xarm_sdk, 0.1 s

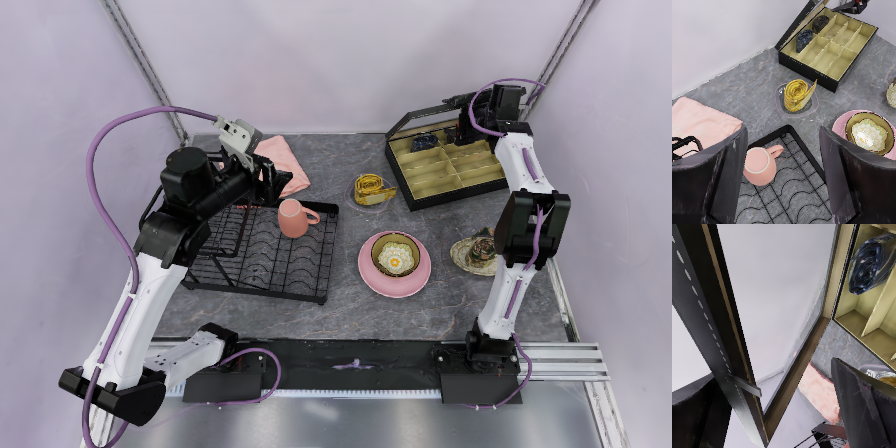R 594 -275 236, 82 21 -53, -51 -14 -85, 76. L 288 146 404, 78 -60 -19, -61 -79 0, 57. Camera -161 11 969, 50 2 -87, 1 -100 -2
right.set_servo_cartesian([593.8, -275.4, 235.8, -121.9, -0.6, -75.4])
right.set_gripper_position(770)
left.set_servo_cartesian([288.2, 145.5, 404.1, 178.8, -79.0, -36.5])
left.set_gripper_position(570)

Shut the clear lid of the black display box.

right.set_servo_cartesian([545.7, -288.5, 200.6, -129.5, -0.1, -74.9])
right.set_gripper_position(695)
left.set_servo_cartesian([288.2, 145.5, 403.8, 178.8, -78.9, -36.6])
left.set_gripper_position(574)
